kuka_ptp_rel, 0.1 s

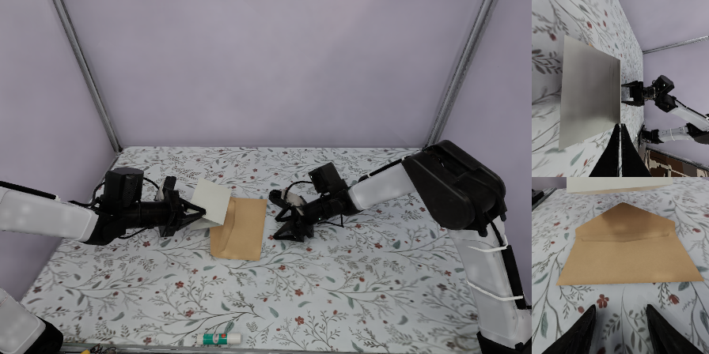R joints 33 129 75 4 -42 -34, 360 -23 15, 3 82 -57, 100 -8 -6, 62. L joints -20 90 33 25 36 -57, 323 171 110, 44 -80 -41, -1 -46 89, 1. Camera -175 -7 646, 76 2 -65, 2 -100 -2

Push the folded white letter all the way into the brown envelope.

R: PTP_REL {A1 0.01, A2 0.43, A3 0.22, A4 0.13, A5 0.03, A6 0.02}
R: GRIP(62.5)
L: GRIP(0.0)
